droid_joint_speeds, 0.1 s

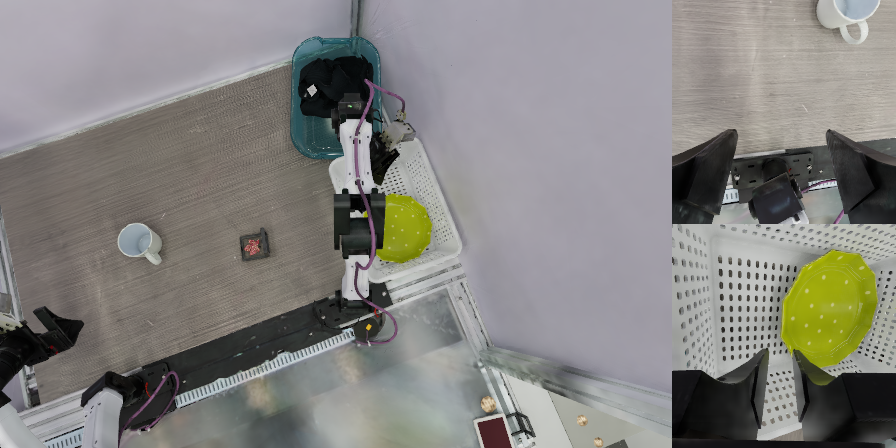R joints -19 115 97 -82 35 64, 287 -480 114, -32 -49 -81, -91 -7 41, 23. L joints 22 51 65 -73 21 14, 176 319 221, 58 -16 -80, -2 -98 18, 87. Camera 9 -263 1107, 19 -7 -98, -35 -94 0

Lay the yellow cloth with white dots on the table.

[-0.04, 0.04, 0.06, -0.04, -0.01, 0.03, 0.73, 0.00, 0.00, 0.00, 0.00, 0.00, 0.00, 0.00]
